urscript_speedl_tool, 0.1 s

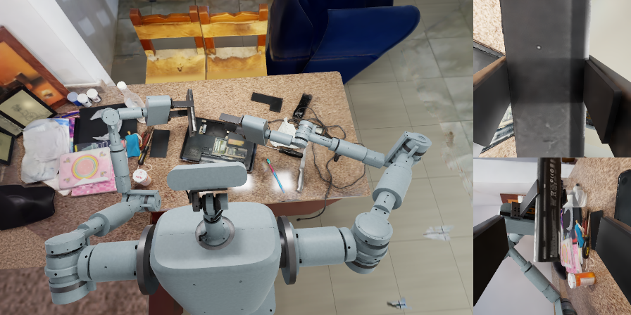R -47 936 484, -91 17 37, 16 99 -6, 70. L -202 961 563, 88 37 31, 34 -93 15, 51. Camera 1157, 0 94 34, 100 0 0

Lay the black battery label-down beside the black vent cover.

speedl(in_tool([-0.004, 0.106, -0.135, -0.45, -0.53, -0.75]), a=5) # right
rq_move(51) # right
speedl(in_tool([-0.018, -0.160, -0.085, 1.12, -0.08, 0.52]), a=5) # left
rq_move(229) # left
